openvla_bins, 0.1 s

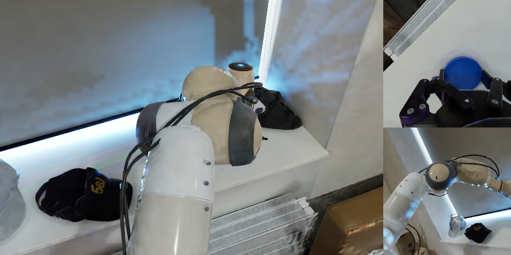R 143 90 1260, 2 77 64, -95 -19 26, 77. Camera 907, 0 -75 -66

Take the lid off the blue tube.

128 128 128 128 128 128 255
